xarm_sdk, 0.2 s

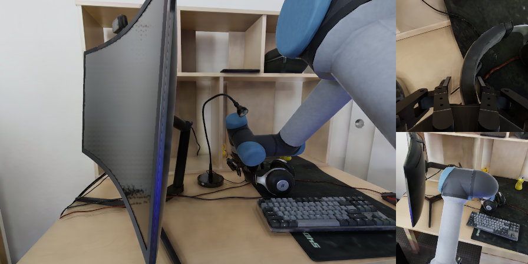R 772 64 49, 41 -32 -86, -44 -89 13, 37. Camera 22 393 375, 97 -16 -18, -16 -99 -1
arm.set_servo_cartesian([772.1, 64.0, 49.0, 171.5, -30.1, -21.8])
arm.set_gripper_position(372)

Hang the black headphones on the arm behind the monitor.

arm.set_servo_cartesian([771.7, 61.6, 45.7, 171.7, -30.0, -22.1])
arm.set_gripper_position(371)
